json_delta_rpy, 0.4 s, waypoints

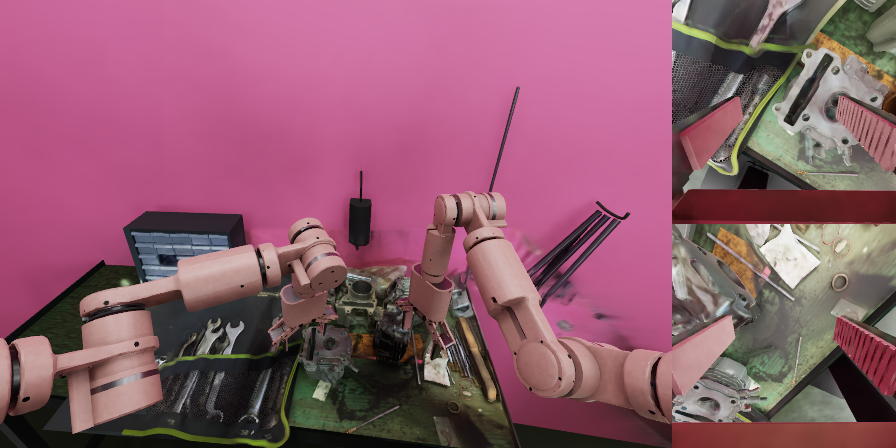R 530 -185 133, 0 0 -100, -87 -49 0, 81. L 540 71 130, 21 8 -97, 46 -89 2, 81. Base. Camera 53 -1 712, 86 0 -50, 0 -100 0

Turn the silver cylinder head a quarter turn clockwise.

{"right": {"position": {"x": 0.2, "y": -0.2, "z": 0.2}}, "left": {"position": {"x": -58.1, "y": -86.9, "z": -22.4}, "rotation": {"roll": -10.6, "pitch": -12.0, "yaw": 7.8}}, "base": {"forward": -0.1, "left": 0.0, "turn_left": 0.0}}
